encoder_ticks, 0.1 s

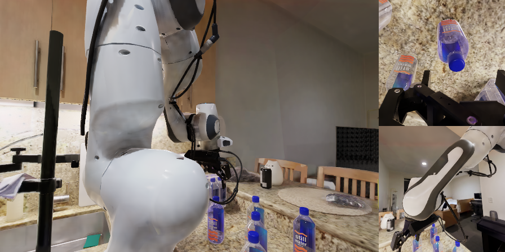R joints 7 -7 24 -142 0 150 18, 455 261 230, 24 6 -97, -26 97 0, 88. Camera -121 -284 452, 63 78 4, 78 -63 1
2128,1973,2318,430,2048,3760,2250,88

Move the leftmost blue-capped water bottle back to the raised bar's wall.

2124,1987,2321,432,2038,3771,2257,82
